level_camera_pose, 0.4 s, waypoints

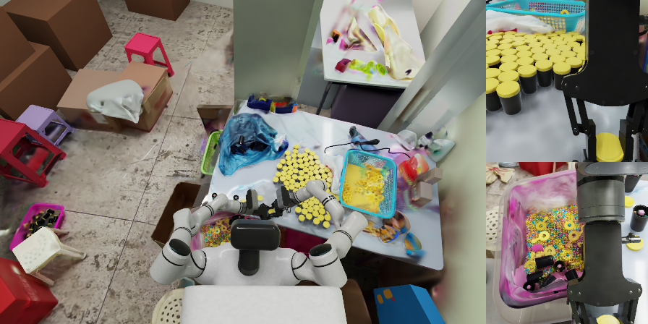R 182 1277 463, -50 86 -3, -6 0 100, 28. L 180 1311 462, 82 57 6, 7 0 -100, 29. Camera 1332, 2 86 51, 100 -3 0
R546819366450586497494500600028 L545828366582557506507500400029

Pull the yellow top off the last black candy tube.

R546813366450586497494500600000 L545826365582557506507500400000
